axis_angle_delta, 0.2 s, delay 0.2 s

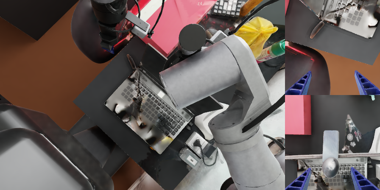R 437 -87 335, 34 1 -94, 2 -100 -1, 62. L 364 161 246, -15 -19 -97, -90 -38 22, 70. Camera 255 -49 873, 6 3 -100, 68 -73 2

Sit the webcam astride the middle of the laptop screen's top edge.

done
